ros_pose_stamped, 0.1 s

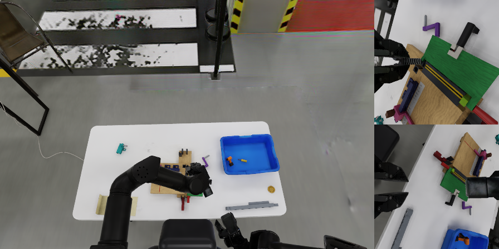R 187 -164 131, 52 25 -82, 44 -90 0, 22. L 477 -14 105, 48 21 -85, -48 88 -5, 13. Camera 55 -30 1339, 49 2 -87, 1 -100 -2
right_pose: {position: {x: 0.1867, y: -0.1639, z: 0.1310}, orientation: {x: -0.929, y: -0.216, z: -0.293, w: 0.068}}
right_gripper: {position: 0.0218}
left_pose: {position: {x: 0.4771, y: -0.0144, z: 0.1053}, orientation: {x: -0.246, y: 0.930, z: 0.044, w: 0.269}}
left_gripper: {position: 0.0133}

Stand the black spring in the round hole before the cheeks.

right_pose: {position: {x: 0.1864, y: -0.1641, z: 0.1309}, orientation: {x: -0.929, y: -0.216, z: -0.293, w: 0.068}}
right_gripper: {position: 0.0222}
left_pose: {position: {x: 0.4978, y: 0.0165, z: 0.0972}, orientation: {x: -0.234, y: 0.901, z: 0.086, w: 0.356}}
left_gripper: {position: 0.0000}
